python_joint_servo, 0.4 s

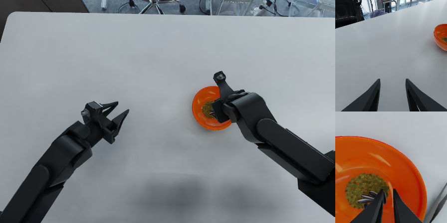R joints -43 30 65 -86 -46 -25 71, 485 -160 33, 30 2 -95, 41 -90 11, 14. L joints 12 -36 -29 101 38 -6 -31, 453 165 100, 72 -51 -47, -58 -81 0, 39. Camera 349 22 552, 21 1 -98, 1 -100 0
right.servo_j([-0.750, 0.528, 1.142, -1.509, -0.800, -0.437, 1.242])
right.gripper.move(0.014)
left.servo_j([0.206, -0.632, -0.506, 1.761, 0.655, -0.100, -0.538])
left.gripper.move(0.039)

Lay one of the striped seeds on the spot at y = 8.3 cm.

right.servo_j([-0.751, 0.527, 1.155, -1.507, -0.814, -0.434, 1.235])
right.gripper.move(0.015)
left.gripper.move(0.040)
